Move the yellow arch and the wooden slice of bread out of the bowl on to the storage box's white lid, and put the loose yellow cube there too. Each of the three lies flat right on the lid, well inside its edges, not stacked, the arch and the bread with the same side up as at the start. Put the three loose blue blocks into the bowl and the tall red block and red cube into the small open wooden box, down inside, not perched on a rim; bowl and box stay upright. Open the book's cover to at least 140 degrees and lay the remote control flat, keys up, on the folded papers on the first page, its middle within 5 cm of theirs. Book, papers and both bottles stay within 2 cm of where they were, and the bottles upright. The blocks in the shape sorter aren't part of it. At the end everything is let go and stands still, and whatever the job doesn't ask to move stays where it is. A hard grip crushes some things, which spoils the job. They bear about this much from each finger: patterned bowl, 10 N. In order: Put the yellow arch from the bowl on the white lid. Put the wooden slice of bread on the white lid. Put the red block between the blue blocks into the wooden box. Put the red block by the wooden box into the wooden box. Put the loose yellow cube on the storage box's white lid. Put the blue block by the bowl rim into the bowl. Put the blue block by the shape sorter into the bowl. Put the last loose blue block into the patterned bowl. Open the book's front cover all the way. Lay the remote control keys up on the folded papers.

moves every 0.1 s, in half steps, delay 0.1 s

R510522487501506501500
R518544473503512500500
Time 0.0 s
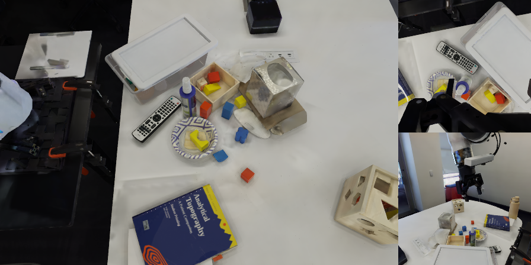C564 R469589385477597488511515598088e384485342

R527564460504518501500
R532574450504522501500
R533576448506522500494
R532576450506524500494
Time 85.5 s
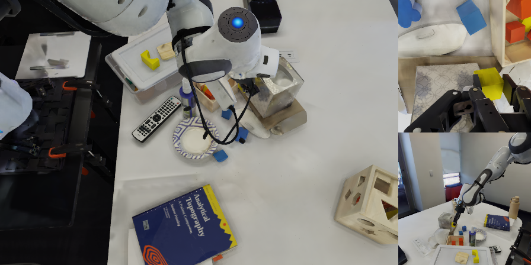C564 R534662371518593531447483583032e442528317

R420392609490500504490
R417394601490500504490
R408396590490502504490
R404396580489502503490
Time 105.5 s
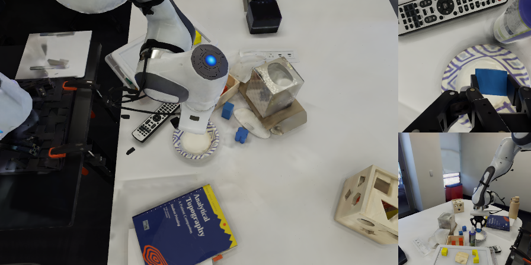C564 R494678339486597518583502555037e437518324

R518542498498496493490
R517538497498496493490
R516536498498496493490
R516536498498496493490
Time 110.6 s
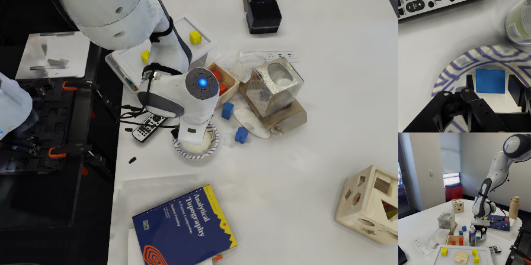C564 R493695340488598517582500557047e445532324

R508516494
R506510497
R503504500
R500498500
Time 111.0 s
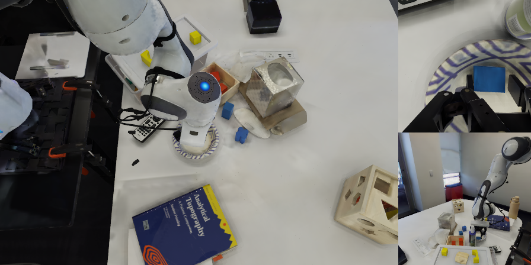C564 R494697339489598517583500556047e446534324

R499496499
R499494499
R499494499
R499494499
R493452499
R490410499
R513382498499492499500
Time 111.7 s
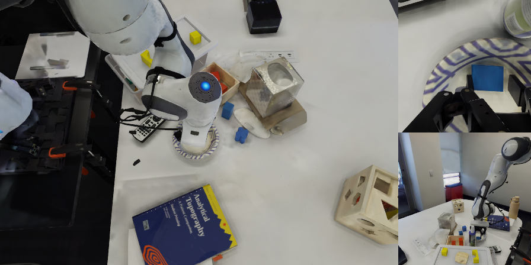C564 R496695339490598516582499557047e445531324

R531366499496484499500
R547382500494476497500
R552406500493472499500
R556430496493470499505
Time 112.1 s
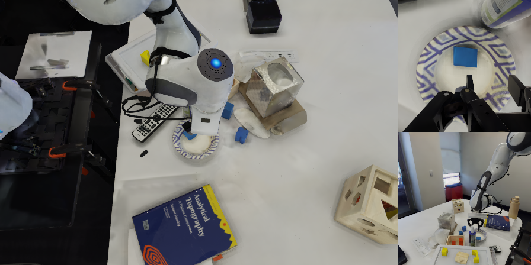C564 R505678339493599514577497564047e441523326

R561446492492472500505
R565454490490472499506
R571456490491474497500
R575462491491470497500
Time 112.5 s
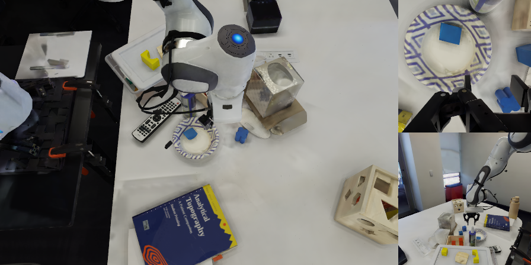C564 R516670339495599509567497574054e440520329

R578470491490468496500
R579492490490464496506
R579514490489464495506
R556524490490474499500
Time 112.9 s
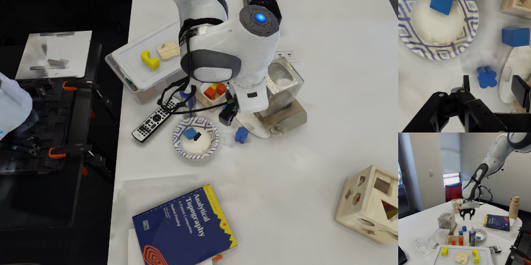C564 R528665339499600504553497585060e441522330

R547540492492480500500
R538544492494484503500
R537544491494488503500
R531536491496490502500
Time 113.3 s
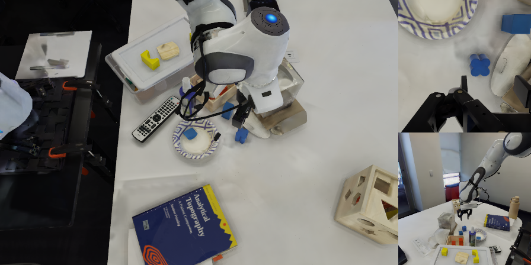C564 R534670339501600501546498589060e444528331

R520534491497494503500
R507532493
R501530493
R498528493
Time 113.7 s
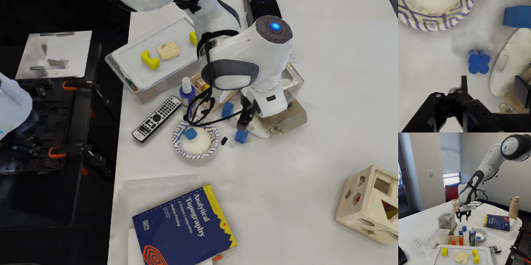C564 R536674338501600501544499590060e446532331

R498526493
R498526493
R498524493
R501518493
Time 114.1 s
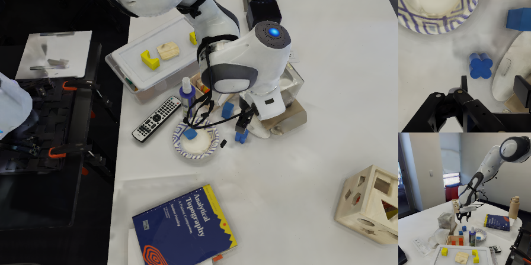C564 R535676338499600501544499590060e447534331

R504512493
R506510494
R506508494
R504508493
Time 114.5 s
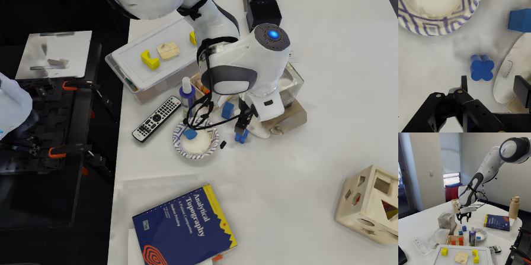C564 R535677338499600501544500590060e447535331

R503508494
R503506497
R501504499
hold
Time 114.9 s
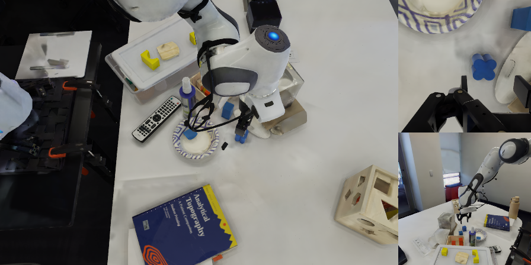C564 R535678337499600500543500590060e447535331

hold
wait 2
R511516500
R523534500
R521550501
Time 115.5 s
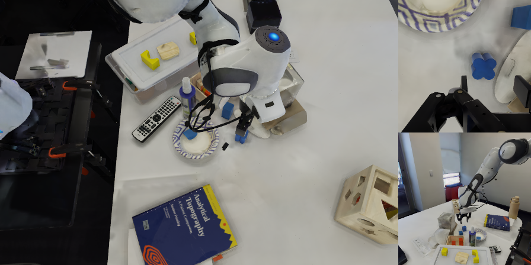C564 R536679337500600500543500590060e448538331

R516562501
R507566501
R504562501
R494550500
